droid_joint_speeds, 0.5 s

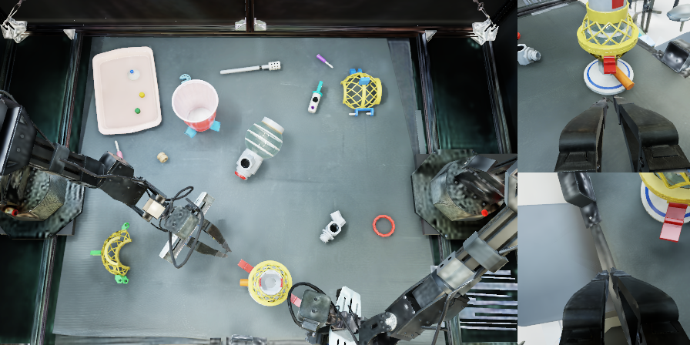R joints 47 9 27 -40 30 103, -296 -121 78, -15 54 -83, 89 -29 -35, 0. L joints -6 14 52 33 -50 -13, -133 49 72, -51 -79 -34, -84 54 1, 0. Camera -207 -15 934, 27 -1 -96, 0 -100 1

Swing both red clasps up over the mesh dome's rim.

[0.40, 0.46, -0.14, -0.62, 1.09, 0.83, 1.00, 0.00, 0.00, 0.00, 0.00, 0.00, 0.00, 1.00]
